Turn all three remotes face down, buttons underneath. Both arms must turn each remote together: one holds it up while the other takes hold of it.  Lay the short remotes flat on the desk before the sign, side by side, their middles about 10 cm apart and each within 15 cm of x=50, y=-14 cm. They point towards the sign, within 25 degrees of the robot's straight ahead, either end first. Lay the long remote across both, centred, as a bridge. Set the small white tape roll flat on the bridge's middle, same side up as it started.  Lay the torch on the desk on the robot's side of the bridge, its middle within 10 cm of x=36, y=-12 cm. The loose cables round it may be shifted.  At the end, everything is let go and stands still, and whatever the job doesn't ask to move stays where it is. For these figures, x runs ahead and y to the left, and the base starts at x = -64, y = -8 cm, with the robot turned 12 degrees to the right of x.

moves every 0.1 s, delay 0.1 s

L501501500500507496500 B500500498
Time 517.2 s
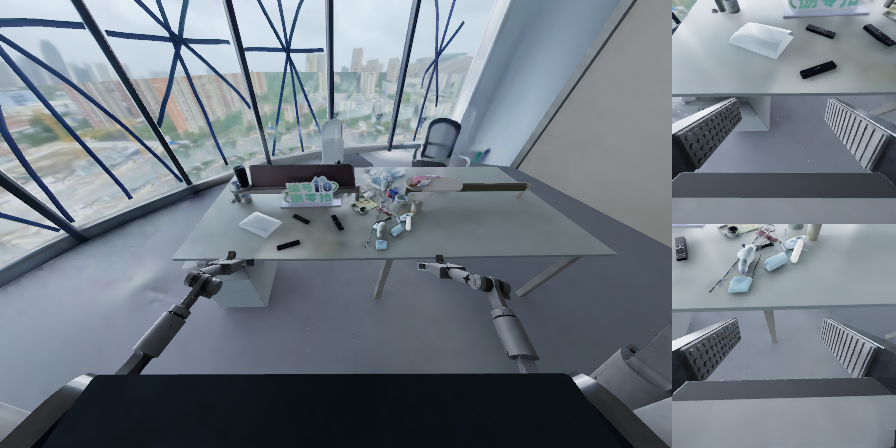C543 R610692383501571571600500499081e610634250 L389689385500569573600501500083e382632252 E500543

R497497502 L500500500500514491500
R497497502 L495500499499516490500
R499498501 L494500499498515490500
L494500499498515490500
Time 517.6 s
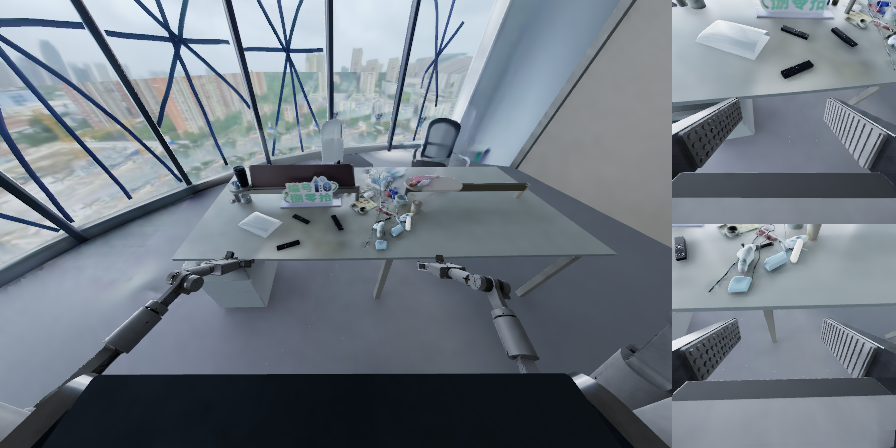C543 R610692383501571571600500499081e610634250 L391690385527567569596485477082e364625256 E500543

L495500499498514489500
L494499500497513489500
L495498502496513488500
L498496504496512486500
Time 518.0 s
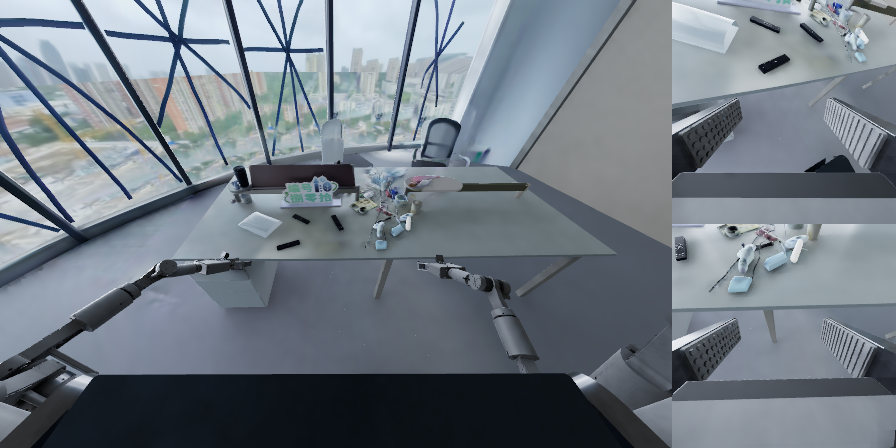C543 R610692383501571571600500499081e610634250 L390692383552564556585469457082e349615268 E500543

L499495504496510484500
L500496505495509484500
L498497507494507486500
L502493507496504490500
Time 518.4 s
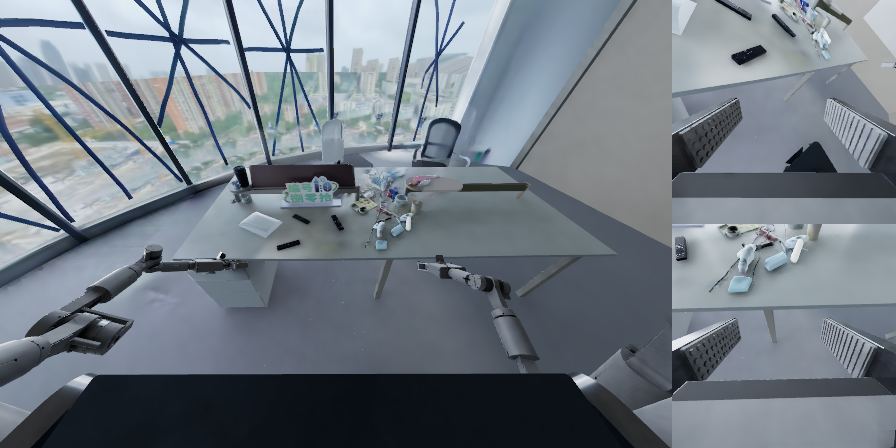C543 R610692383501571571600500499081e611635250 L390694382572555541569448449082e353610289 E500543

L505490506496502490500
L501495504497503492500
L502495506496501492500e495508516
L501496505497501493500
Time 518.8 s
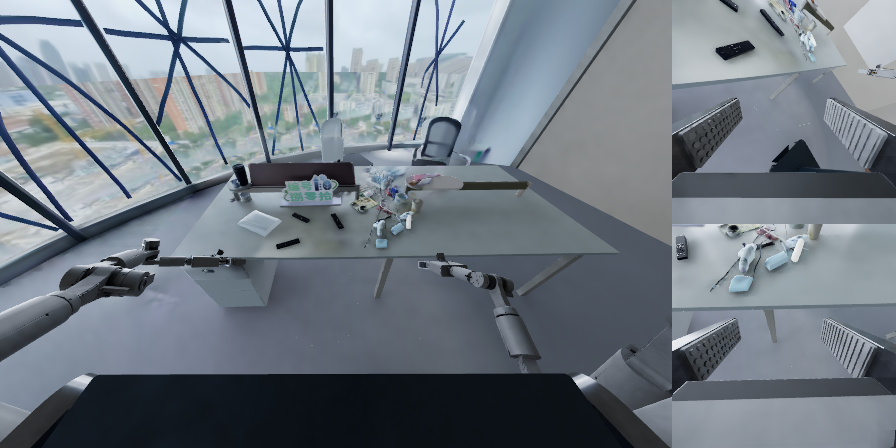C543 R609682386500571571600500499081e610628255 L391679388580549536560438450082e356593310 E500543

R500497500 L498500504499503495500
R500495499 L499500501497501493500
R500493500 L499499502497501493500
R500492499 L497501504499503495500e493523501
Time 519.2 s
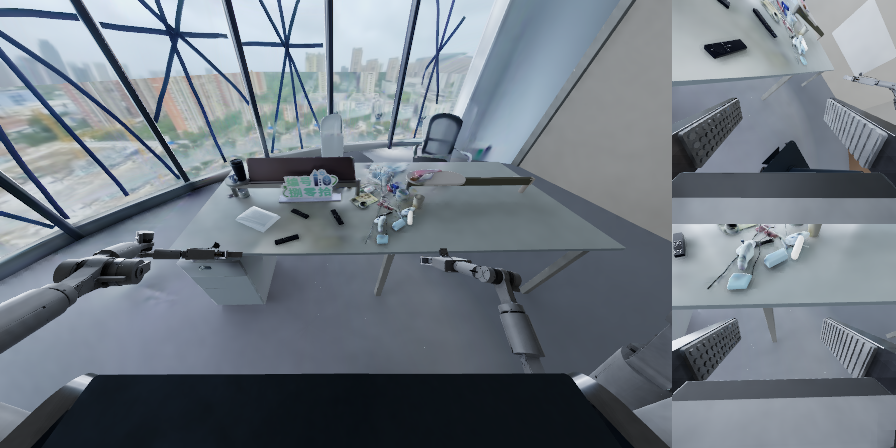C543 R610680384501571571600500499081e611635253 L392677384584544532554431452082e355597309 E500543

R500491499 L500499502496501493500e494526499
R500492499 L500498502496501493500
R500491499 L497500504499504494500
R500491499 L497500505500503495500e497523503
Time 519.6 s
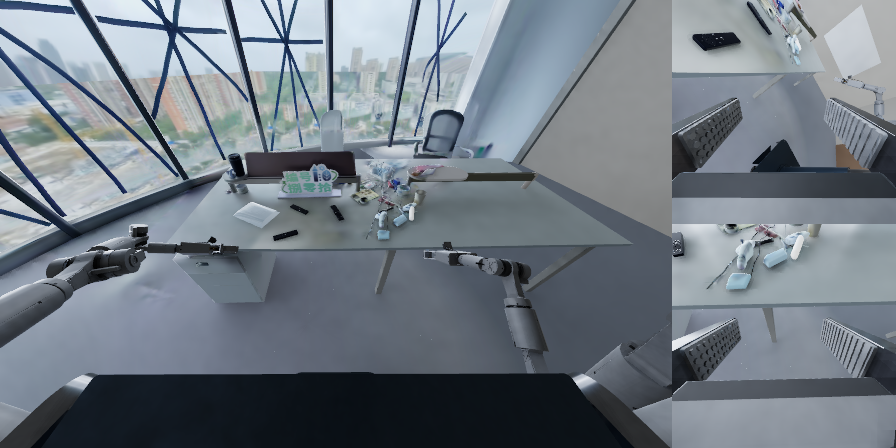C543 R609671386501571570600500498081e610635258 L390668388588540527548426452082e351595315 E500543

R500491499 L498498506499502495500e498525502
R500491499 L498498505500501496500
R500491499 L498498504
R500491499e501496501 L498500501
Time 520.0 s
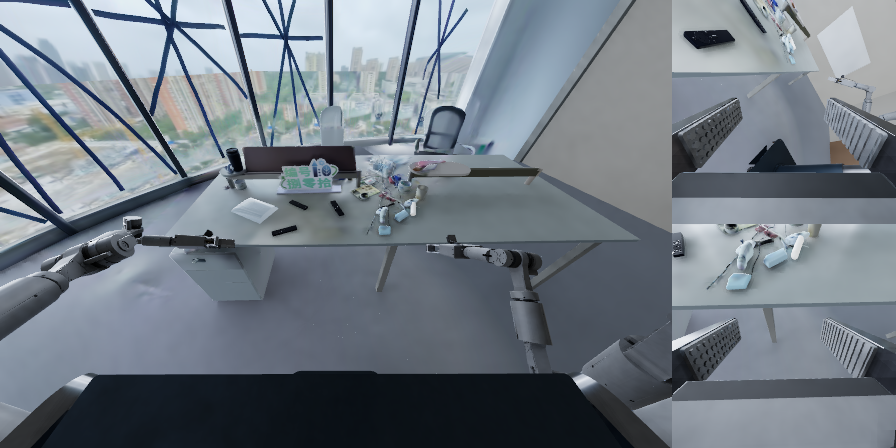C543 R613657385501571571600500498081e615628260 L394654387590536525544424452082e354586314 E500543

R500491498e500492500 L498499500
R500491498e500492500 L500492504
R500494499e500494500 L500494504
R500497499 L500495503
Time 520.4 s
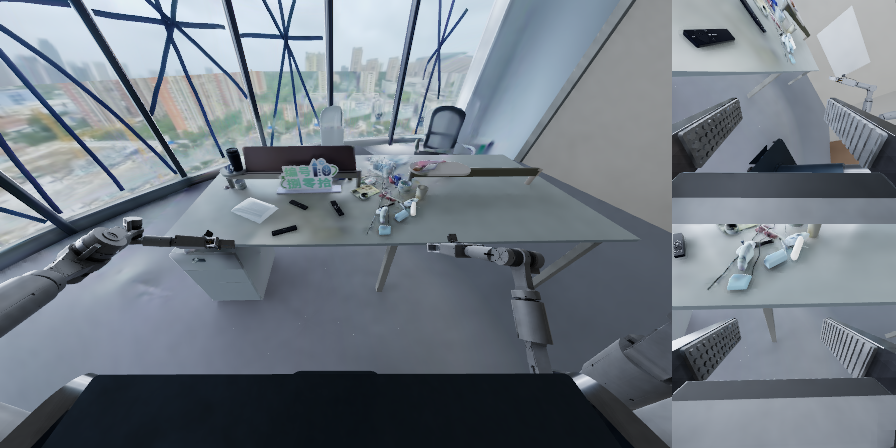C543 R613654385501571571600500498081e616628260 L395653387590535525543424452082e354587314 E500543

L499497501
hold
hold
hold
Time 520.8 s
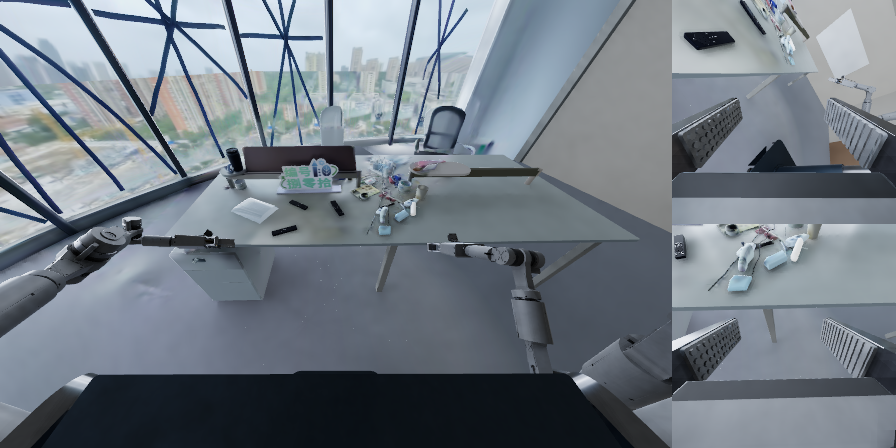C543 R613654385501571571600500498081e616628261 L394653387590536525543424452082e354587314 E500543

hold
hold
hold
L498501501499499501500e500500500
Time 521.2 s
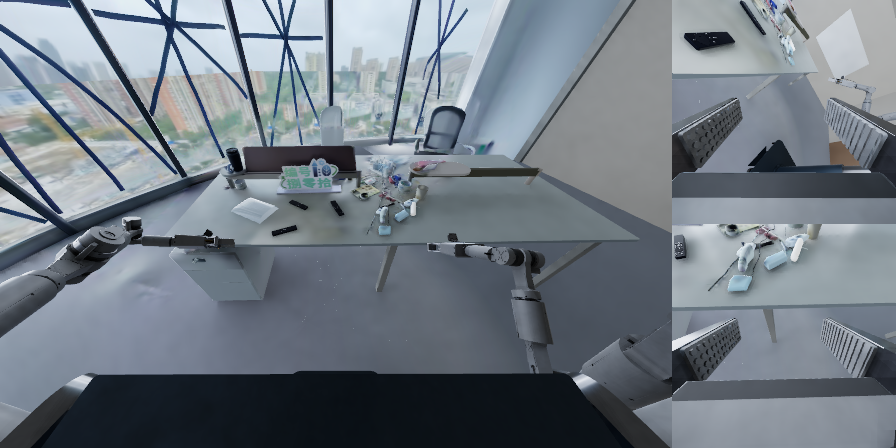C543 R613654385501571571600500498081e616628261 L394653388590536525544424452082e354587314 E500543

L491504504497497502500e500501498
L483507508495493502500e499504496
L475510511494489503500e498507493
L470510514493487503500e498509490
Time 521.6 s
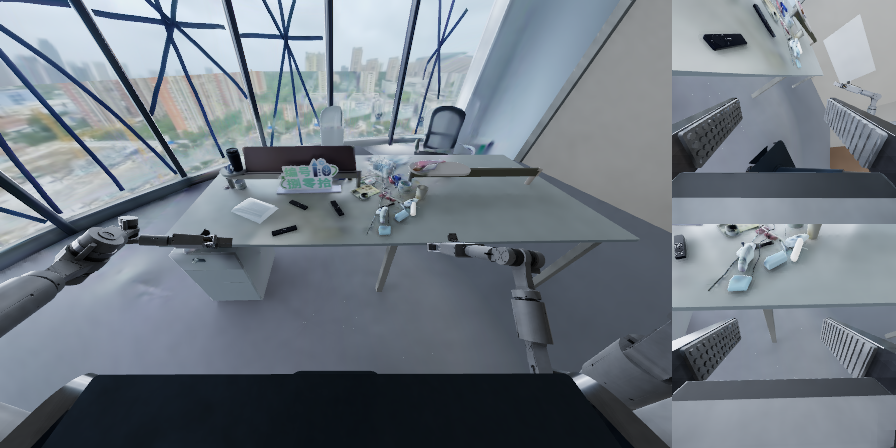C543 R613654385501571571600500498081e616628261 L387655391586541532551423462082e354588313 E500543

L465509516492485504500e495508488
L467507515491485504500e496511485
L473507513491487504500e497511485
L482501514492487501500e498511485
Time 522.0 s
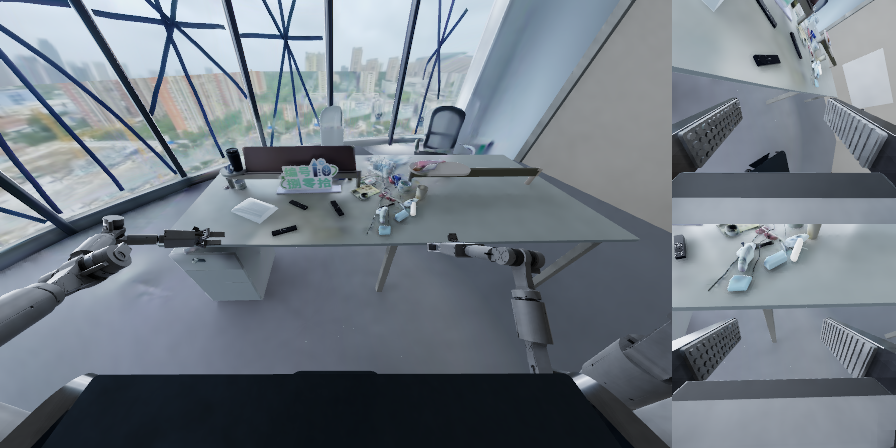C543 R613654385501571571600500498081e616628261 L373657399575548545560421485082e353593307 E500543

L496493516493488498500e499513483
L513491512493491496500e500513483
L531491506493494494500e500514482
L549492499491497490500e501513482
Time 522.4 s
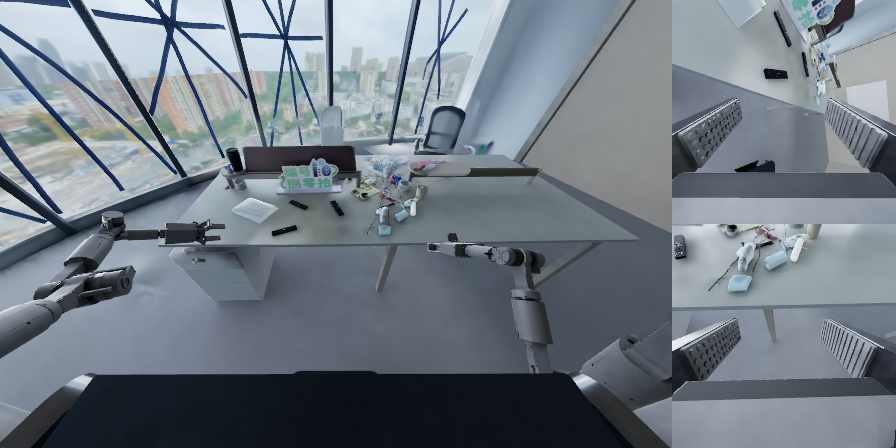C543 R613654385501571571600500498081e616628261 L381651406572547552553415504082e352599300 E500543

L565495488489500487500e501512482
L577495479487502485500e502513481
L585499467484504484500e502512481
L588500457482505483500e502512481
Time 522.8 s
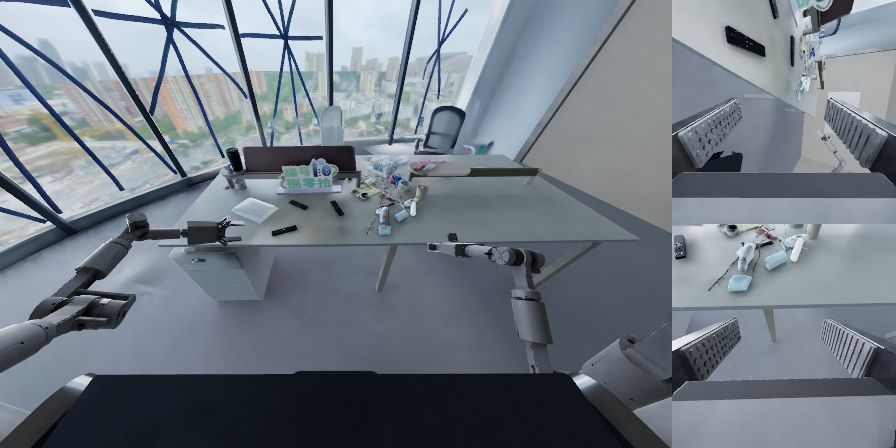C543 R613654385501571571600500498081e616628261 L414648397583538541531408522082e353604292 E500543

L587501448480506482500e503511481
L581500444479506483500e503510483
L571499444480506485500e502508484
L560498447481505487500e502507486
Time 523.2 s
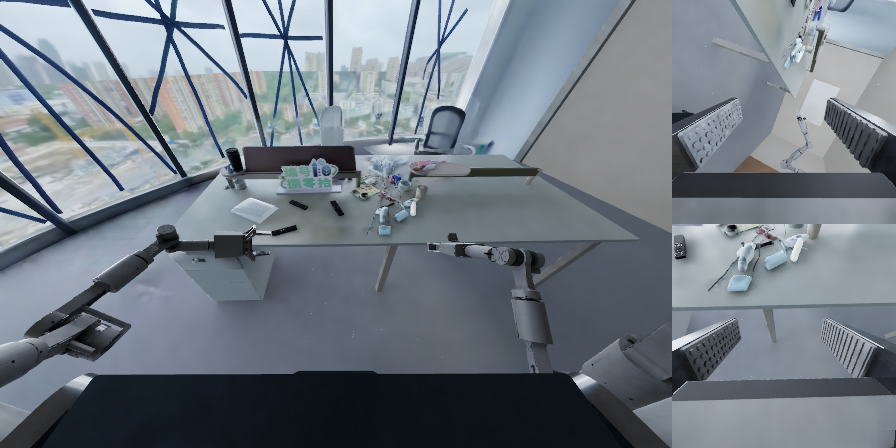C543 R613654385501571571600500498081e616628261 L443647377593527526513412545082e354607287 E500543

L547499454483504490500e502506488
L533499465488504493500e502504492
L519499479493502496500e501502496
L507500492e500500498
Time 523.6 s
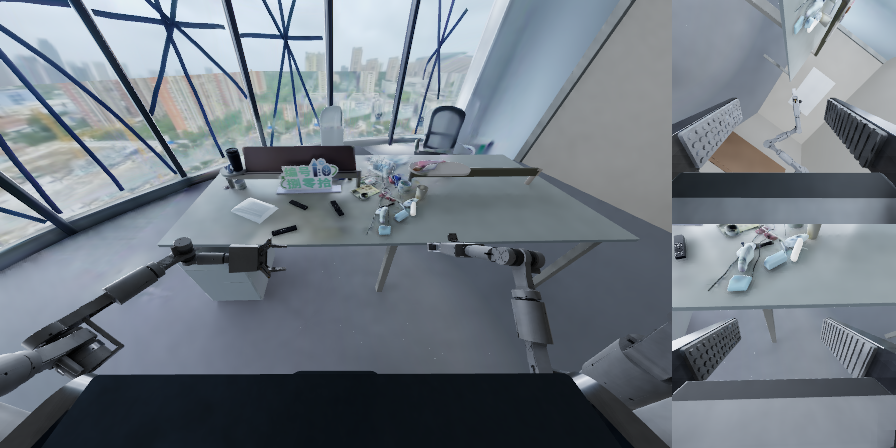C543 R613654385501571571600500498081e616628261 L458646362596520517506421561082e355609283 E500543

L501500498
hold
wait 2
R494500502500499501500e500499502
R477503506499496503500e497499508
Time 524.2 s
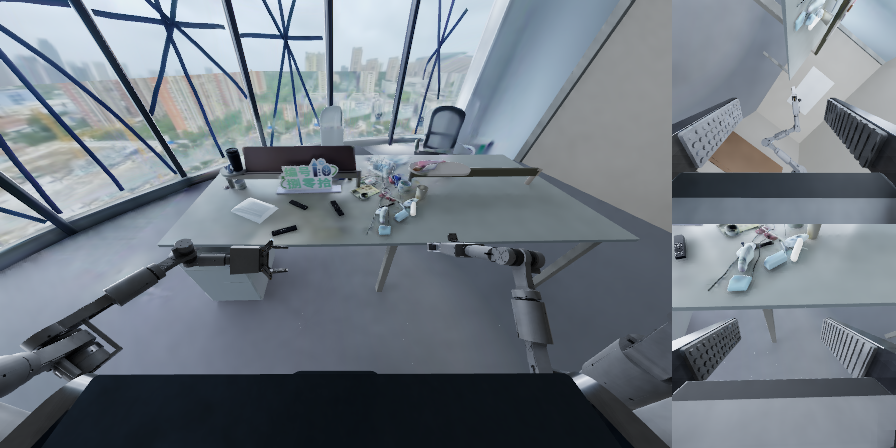C543 R612654385501571571600500498081e615628262 L459646362596520517505421561082e355609282 E500543

R453505511498492505500e494498515
R430507514498489506500e492497522
R412508514497485507500e490495527
R398508509496482507500e488493533
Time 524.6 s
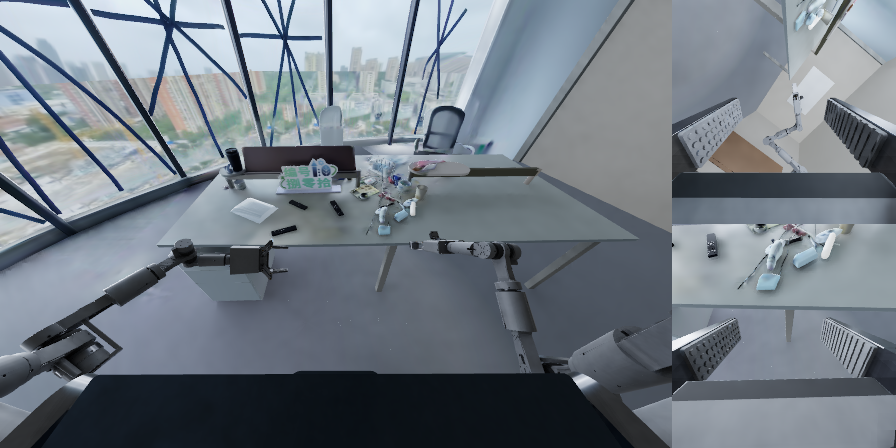C543 R580658391480573565598511517081e612626272 L459646362596520517505421561082e355609282 E500543

R389507501495480506500e486491536
R385508491494479504500e485489539
R388508481495478502500e484486540
R396511472495477499500e484484539
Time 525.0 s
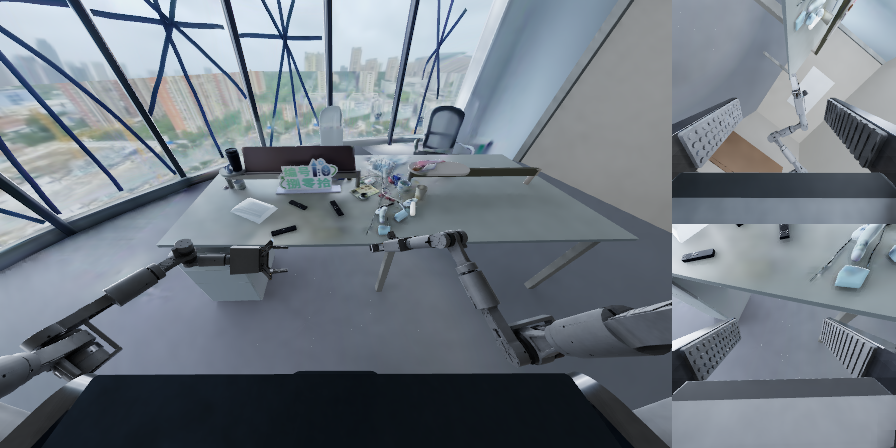C543 R538662387460576552589518542081e607622285 L458646362596520517505421561082e355609282 E500543

R410515465495478496500e484481539
R426517463496480493500e484479538
R443520463498481491500e485478535
R460522468499483490500e487478532
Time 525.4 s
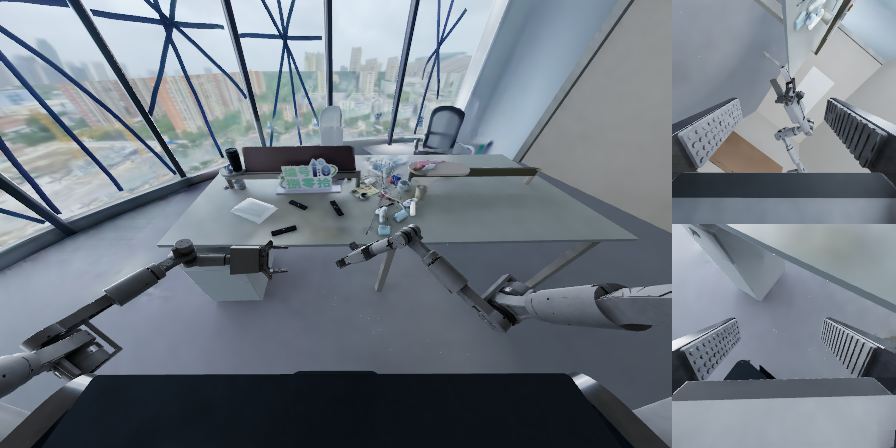C543 R505670372454582533574514566081e601615300 L458646362596520517505421561082e355609282 E500543

R475523473500486489500e487478529
R486520481501489489500e489480525
R494517487501491490500e490483520
R499512493502494493500e493487514
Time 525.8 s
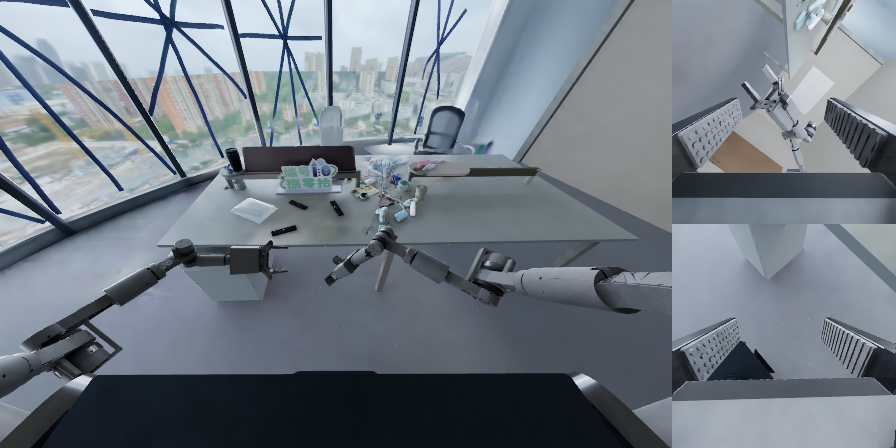C543 R498679363463589526563504578081e596607310 L458646362596520517505421561082e355609282 E500543

R501506497501497496500e497492508
Re498496503
hold
hold
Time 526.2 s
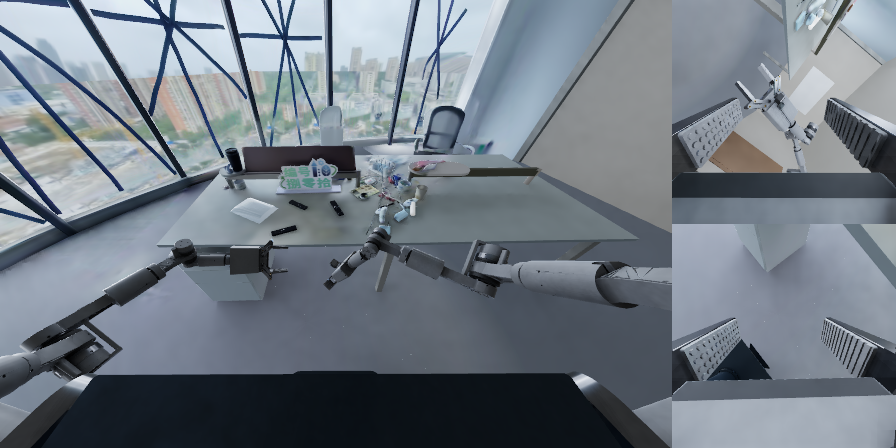C543 R498681362464590526561501579081e595605313 L459646362596520517505421561082e355609283 E500543

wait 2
B505501500
B510503501
B514504501
B517506501
B517507501
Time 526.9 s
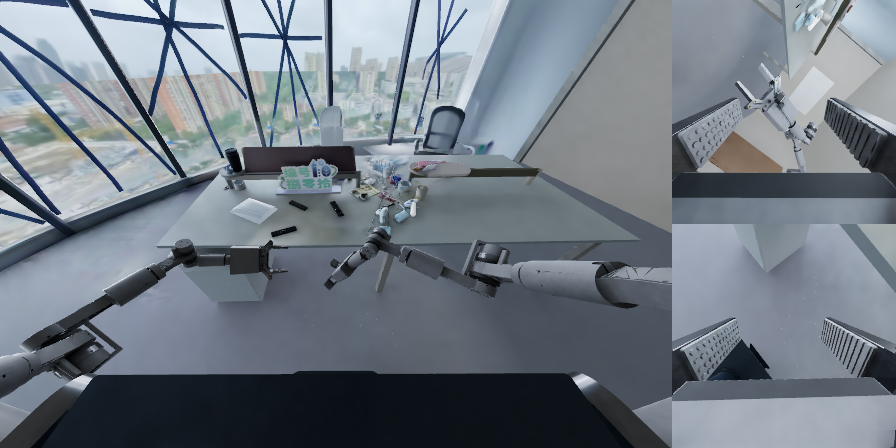C543 R493686361464590526561501580081e590610312 L454652361596520518505421561082e350615281 E500543

B517507501
B518507501
B518507501
B518507500
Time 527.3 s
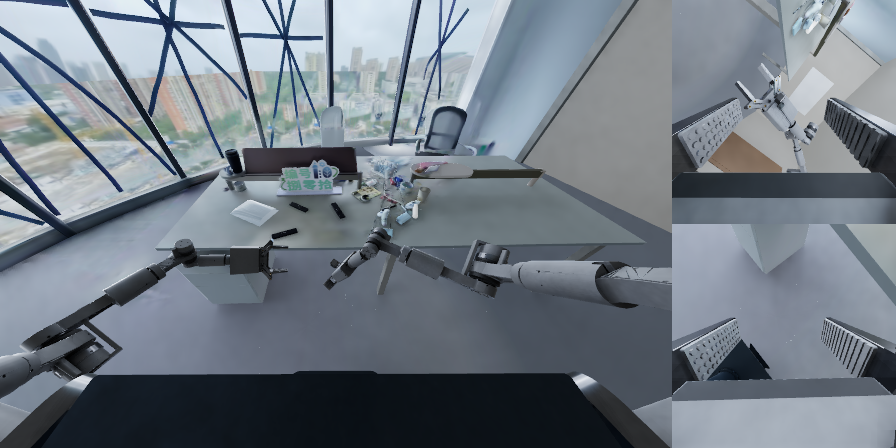C543 R496685361464590525560501580081e594609313 L456650360596520519504421561082e354613279 E500543

B518507500
B517507501
B517507501
B517507501
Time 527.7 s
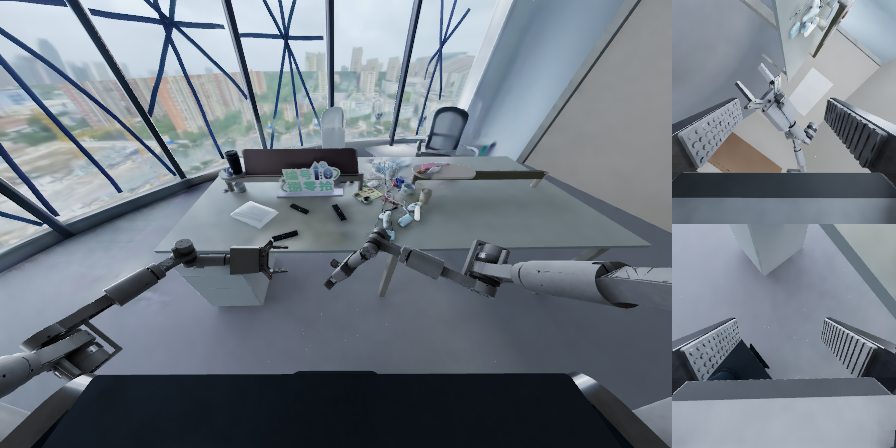C543 R491686358464590526561501579081e588610309 L452651358596520517505421561082e348615279 E500543

B517507501
B517507501
B517507501
B517507501
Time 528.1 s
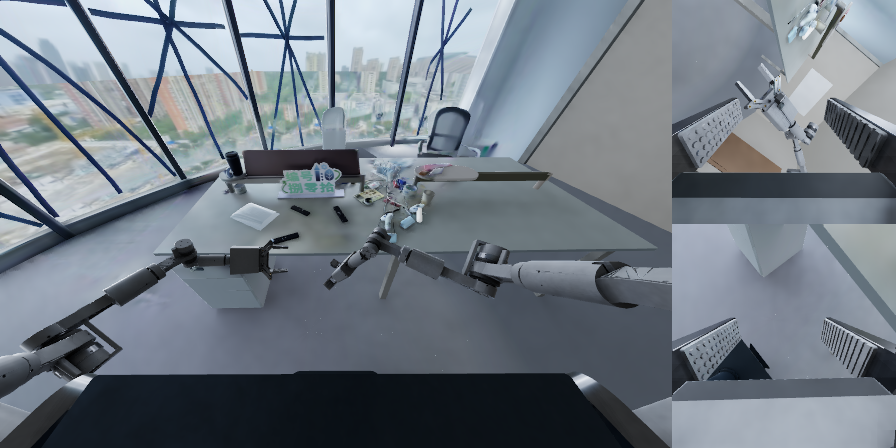C544 R495686359464590525560501580081e593610311 L456652359596520518505421561082e353615279 E500543

B518507501
B518507500
B518507500
B517507501
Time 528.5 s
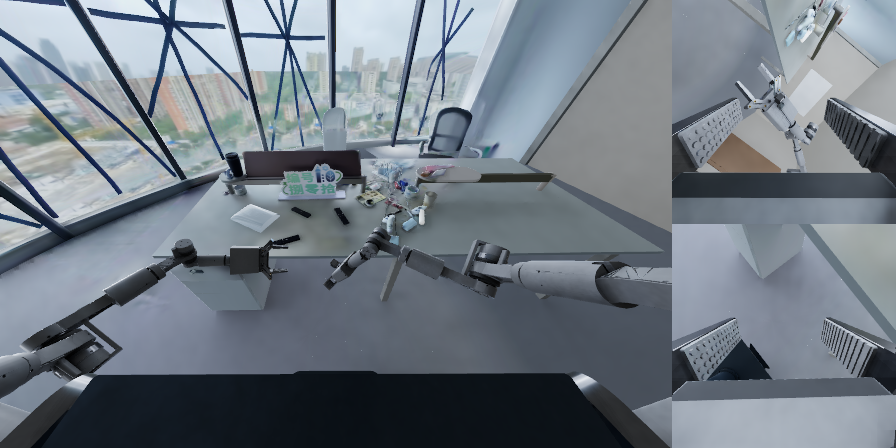C543 R494683363464590525560501580081e592607315 L455648363596520518505421561082e351612282 E500543

B517507501
B517507501
B517507501
B518507501
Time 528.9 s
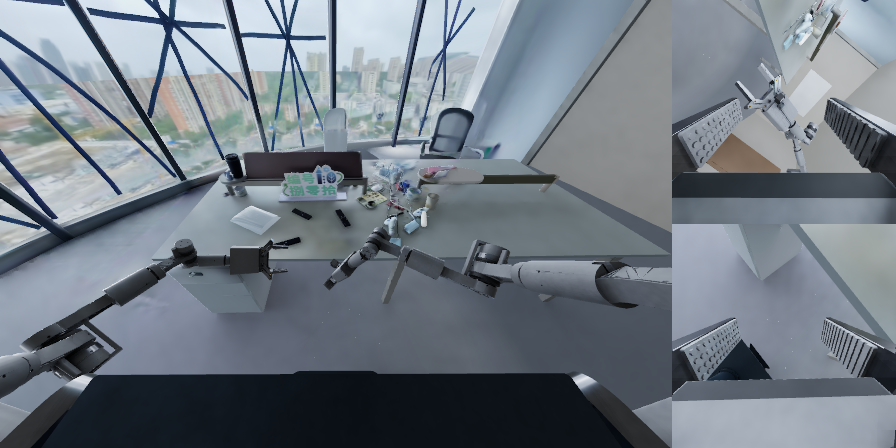C542 R494683362464590525560501580081e592607314 L455648362596520518505421561082e352611281 E500543

B518507501
B518507501
B517507501
B517507501
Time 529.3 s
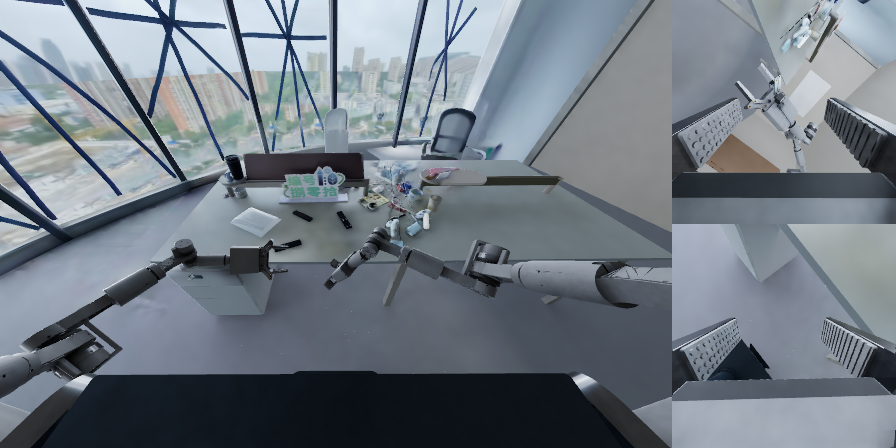C543 R497686361464590525559501580081e596610314 L458651360596520519504421561082e356614279 E500543

B517507500
B517507500
B517507501
B517507501
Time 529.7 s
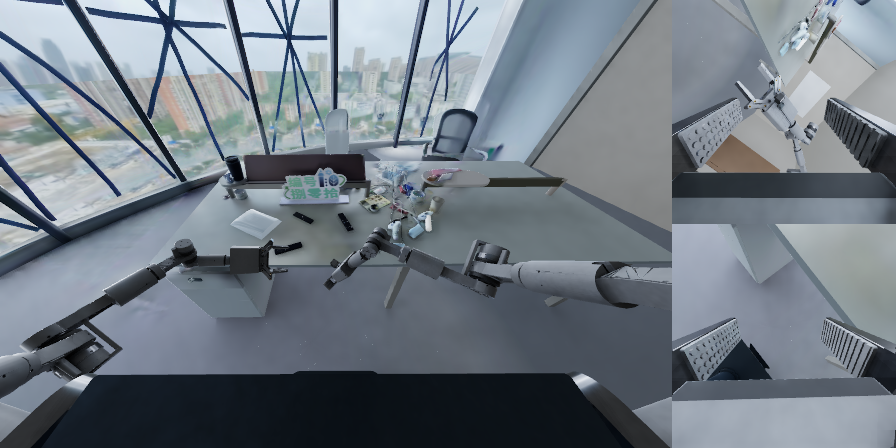C542 R492687363464590525559501580081e590611316 L453652363596520519504421561082e351616281 E500543

B517507501
B518507501
B518507501
B518507501
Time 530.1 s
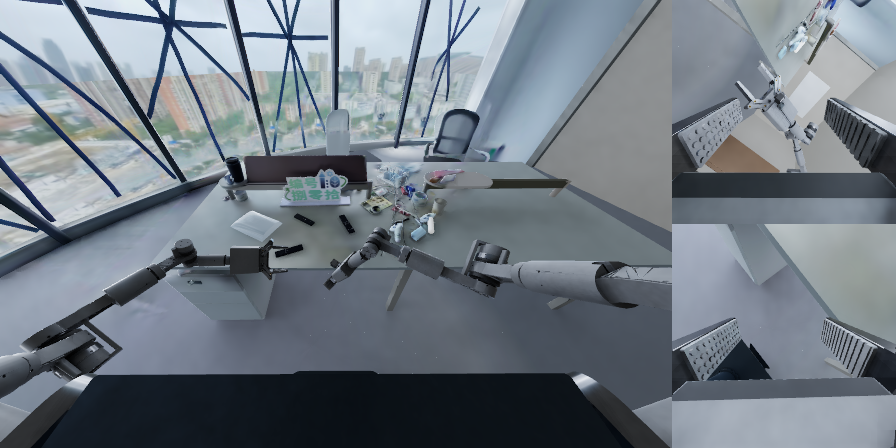C543 R496684363464590525560501580081e594608315 L457649363596520518505421561082e353612282 E500543

B518507501
B517507500
B517507500
B517507501
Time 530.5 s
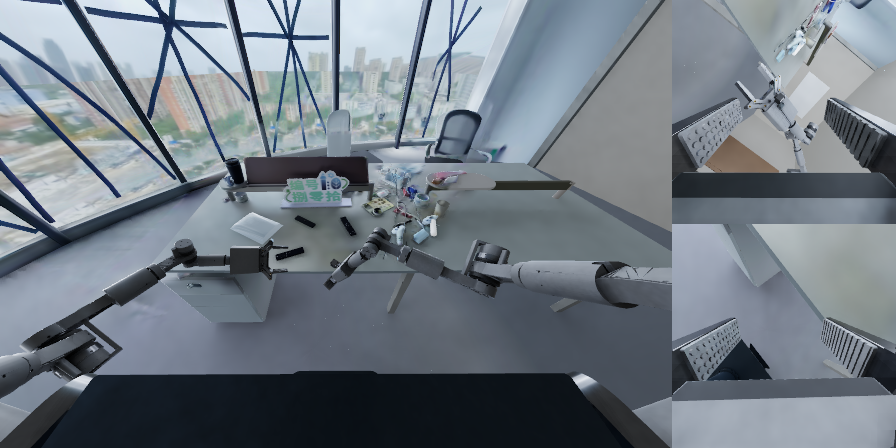C543 R497684364464590525560501580081e594608316 L457649363596520518505421561082e354613283 E500543

B517507501
B517507501
B517507501
B518507501
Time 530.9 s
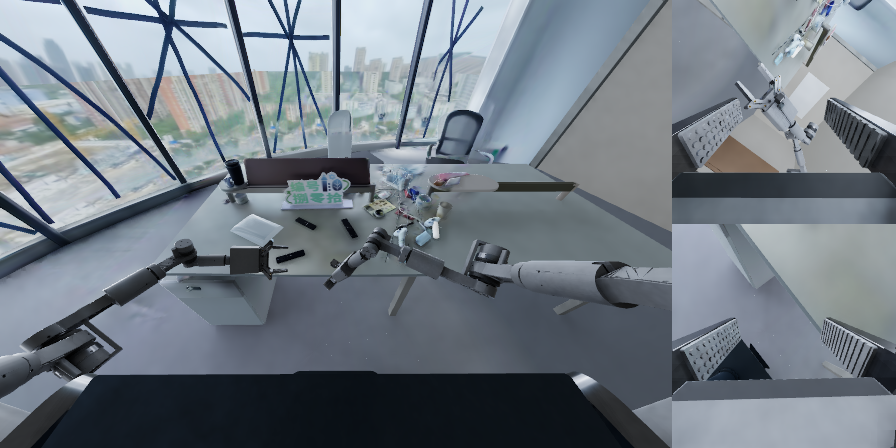C543 R495687362465590526561501579081e592611312 L456652362597520517506421561082e351615283 E500543

B518507501
B518507501
B518507500
B517507500
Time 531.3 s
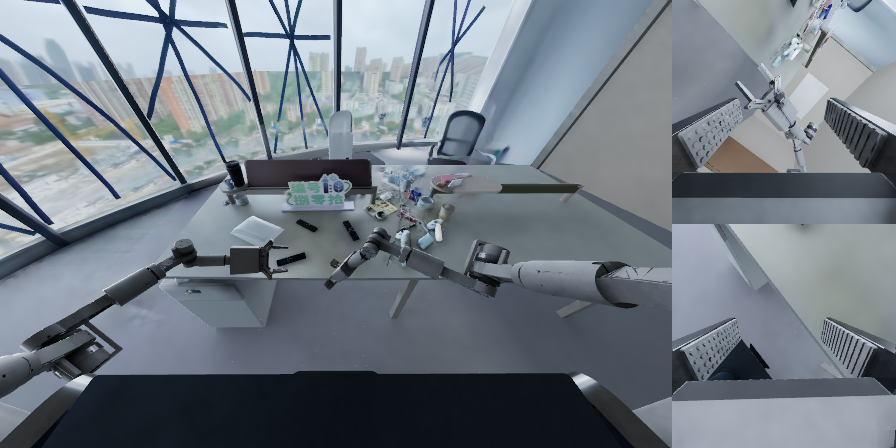C543 R499685362464590526560501580081e596609314 L459650362596520518505421561082e356613282 E500543

B517507501
B517507501
B517506501
B517506501
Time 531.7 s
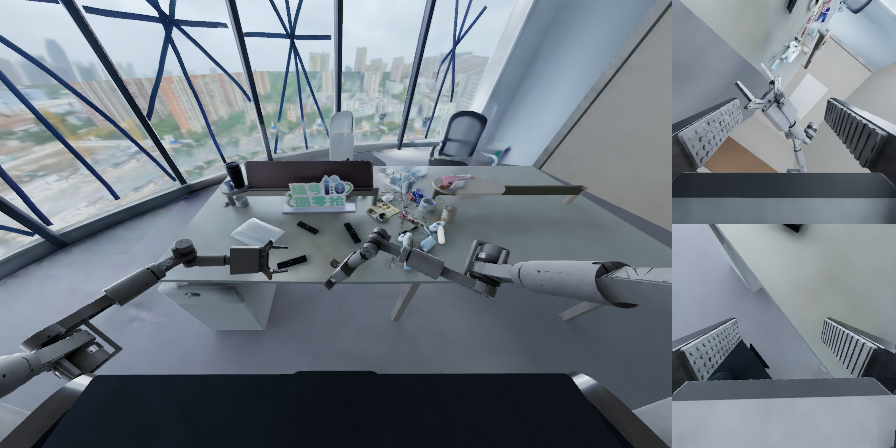C542 R495679361464590526560501580081e593603313 L456645361596520518505421561082e353608281 E500543

B517507501
B518507500
B518507501
B518507501
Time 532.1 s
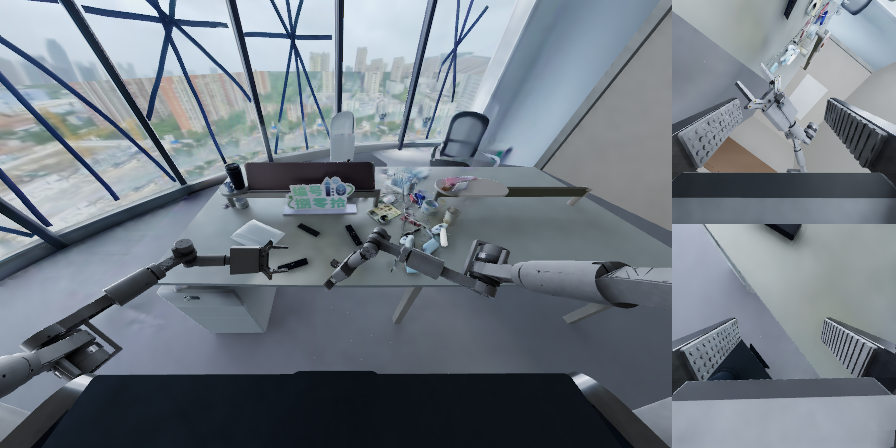C543 R496684362464590526560501580081e593608313 L456649362596520518505421561082e353612281 E500543

B517507501
B517507501
B517507501
B517507501
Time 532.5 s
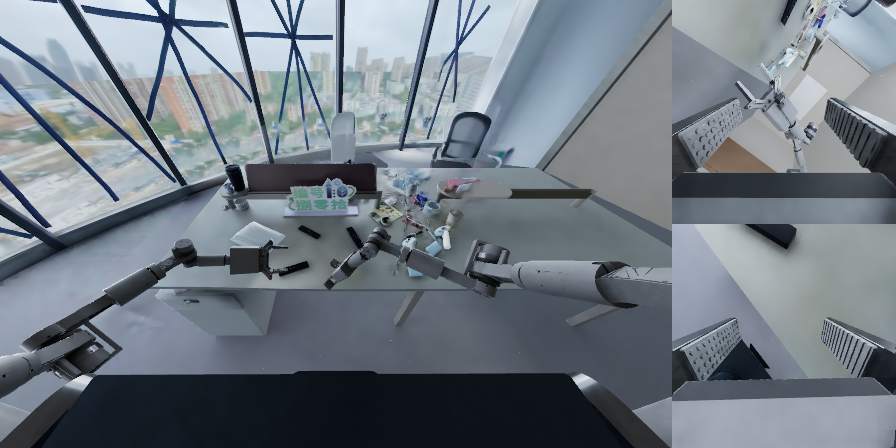C543 R498679363464590525560501580081e596602315 L459644363596520519505421561082e356607282 E500543

B518507500
B518507501
B518507501
B518507501
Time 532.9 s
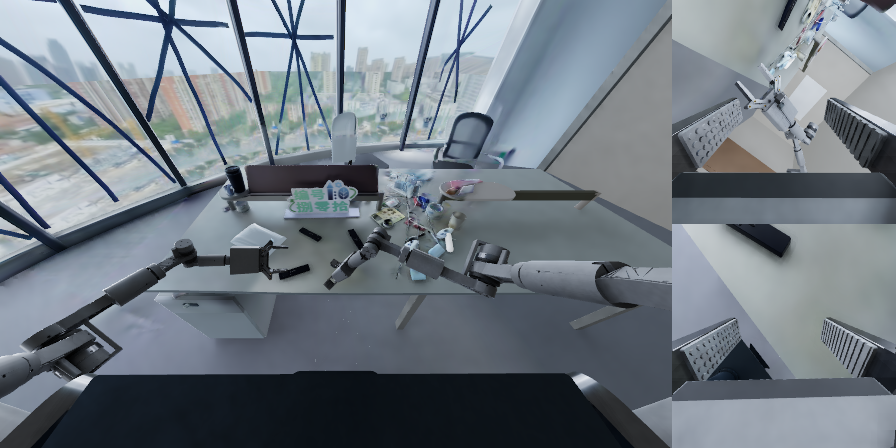C543 R494684363464590526561501580081e592608314 L455649363596520518505421561082e351612283 E500543

B517507501
B517507500
B517507500
B517507501
